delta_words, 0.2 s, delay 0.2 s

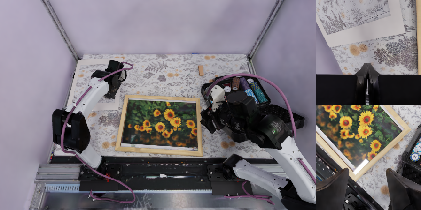R 178 663 334, -51 62 60, 73 -6 69, 61. L -279 802 528, -30 85 43, 84 45 -29, 0. Camera 954, -2 86 50, 100 2 0

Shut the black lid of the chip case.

R right 33 up 27 away 12 tipnear 2 cw 10 tipleft 3 close 1 L right 55 down 30 away 12 tipnear 7 ccw 2 tipright 11
